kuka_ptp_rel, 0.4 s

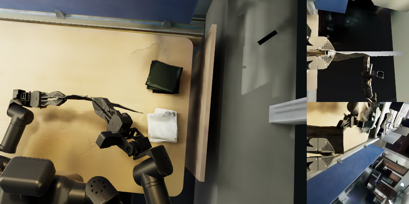R joints -52 -136 42 -148 -82 -12 29, 355 -179 462, 57 72 -39, 80 -38 47, 9. L joints -3 22 -13 -99 42 -6 -71, 376 30 254, 8 -92 37, -100 -9 0, 9. Camera 249 -408 1435, 13 1 -99, 9 -100 0

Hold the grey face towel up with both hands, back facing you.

R: PTP_REL {A1 0.17, A2 5.71, A3 9.67, A4 1.33, A5 2.21, A6 -5.92, A7 -0.50}
R: GRIP(0.0)
L: PTP_REL {A1 2.25, A2 11.11, A3 5.43, A4 -11.80, A5 3.05, A6 10.10, A7 4.02}
L: GRIP(0.0)
